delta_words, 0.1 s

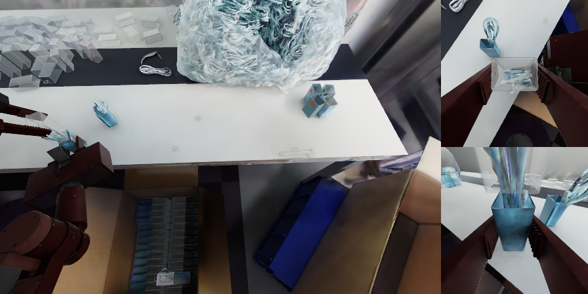R -406 437 206, -51 31 80, 84 -1 54, 29. L -410 342 214, 42 87 26, 52 1 -85, 41. Camera 1169, 0 91 42, 100 0 0

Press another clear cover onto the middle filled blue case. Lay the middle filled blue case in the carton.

R right 0 close 29 L left 1 down 8 near 1 tipaway 0 close 41
